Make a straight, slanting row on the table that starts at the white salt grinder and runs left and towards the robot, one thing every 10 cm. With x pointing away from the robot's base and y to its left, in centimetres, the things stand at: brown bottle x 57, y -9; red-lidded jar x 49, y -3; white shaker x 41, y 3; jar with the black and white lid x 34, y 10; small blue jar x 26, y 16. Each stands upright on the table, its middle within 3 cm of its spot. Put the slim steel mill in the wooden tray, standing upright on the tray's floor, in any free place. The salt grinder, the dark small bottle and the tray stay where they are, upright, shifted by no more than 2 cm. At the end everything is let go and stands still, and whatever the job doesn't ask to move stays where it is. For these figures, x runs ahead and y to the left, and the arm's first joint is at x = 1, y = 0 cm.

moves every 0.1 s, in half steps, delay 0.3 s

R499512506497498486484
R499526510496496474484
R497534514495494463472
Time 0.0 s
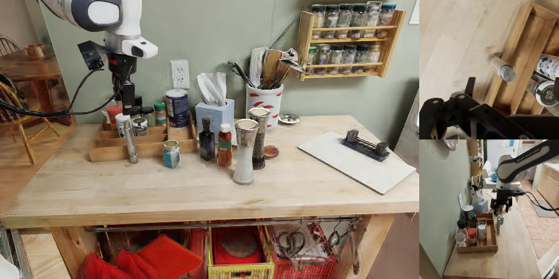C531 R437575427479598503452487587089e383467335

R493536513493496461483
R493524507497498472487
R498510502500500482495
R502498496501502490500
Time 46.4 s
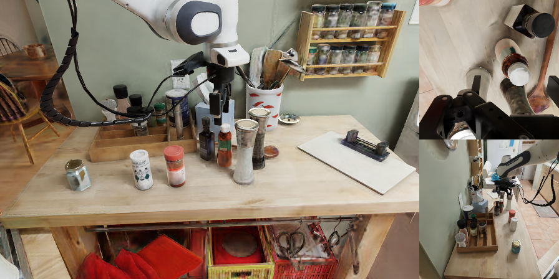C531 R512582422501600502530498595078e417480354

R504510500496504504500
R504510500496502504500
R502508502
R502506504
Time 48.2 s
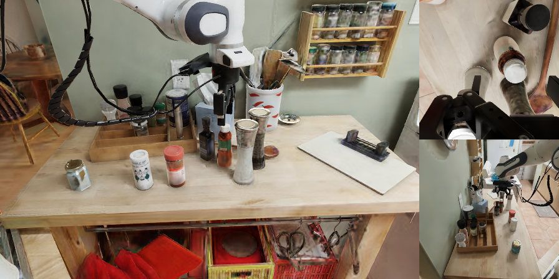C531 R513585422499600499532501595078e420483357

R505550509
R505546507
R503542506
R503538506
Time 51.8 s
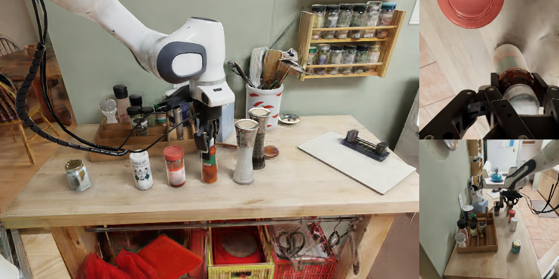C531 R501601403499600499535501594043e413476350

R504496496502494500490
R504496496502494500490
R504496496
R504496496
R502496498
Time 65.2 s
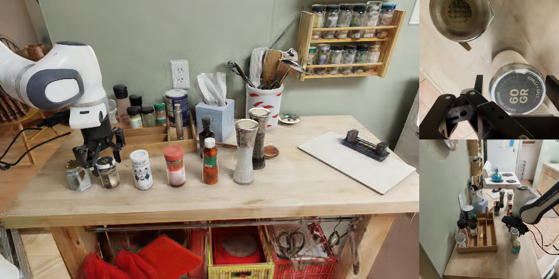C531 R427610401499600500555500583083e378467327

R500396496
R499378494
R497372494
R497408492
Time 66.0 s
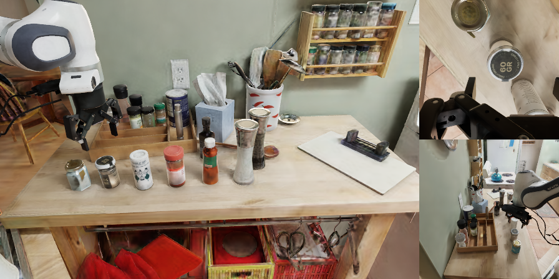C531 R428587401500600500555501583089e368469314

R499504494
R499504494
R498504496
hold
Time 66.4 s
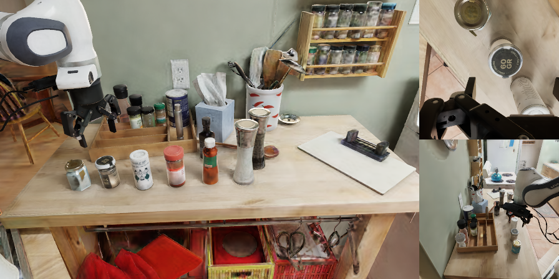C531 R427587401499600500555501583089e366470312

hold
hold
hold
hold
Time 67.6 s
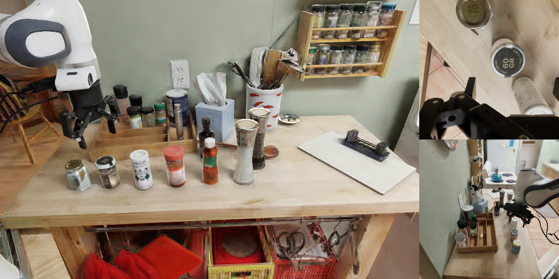C531 R427587400500600500555500583089e366470311

hold
hold
hold
hold
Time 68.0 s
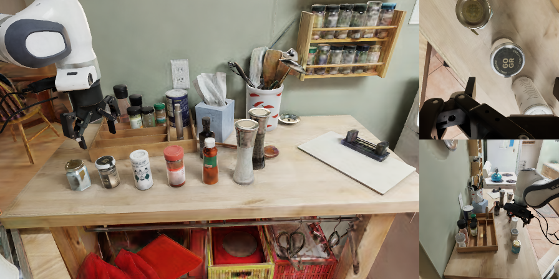C531 R427587400500600500555500583089e366470311

hold
hold
hold
hold
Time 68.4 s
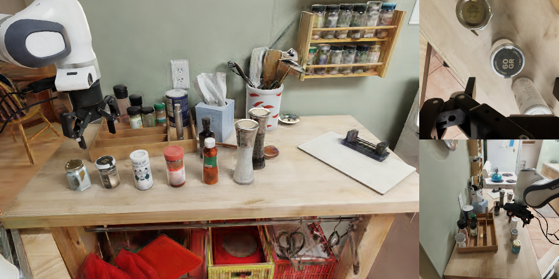C531 R427587400500600500555500583089e366470311

done
